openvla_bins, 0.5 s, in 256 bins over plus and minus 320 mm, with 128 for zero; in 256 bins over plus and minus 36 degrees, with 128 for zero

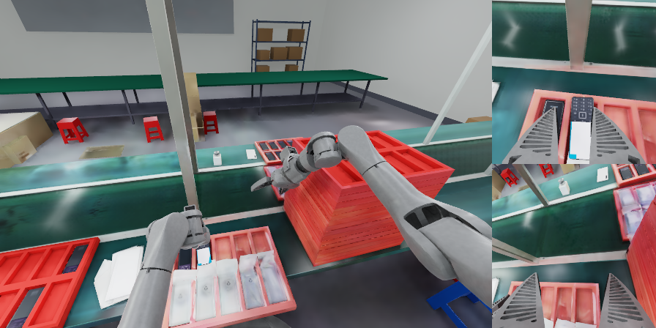R 87 108 815, -39 44 81, 92 15 36, 120. L -201 308 809, -17 43 89, 95 -16 26, 63. Base. Camera 806, 1 -83 -55

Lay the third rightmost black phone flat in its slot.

128 128 128 128 128 128 255 136 128 127 123 134 130 135 128 128 128
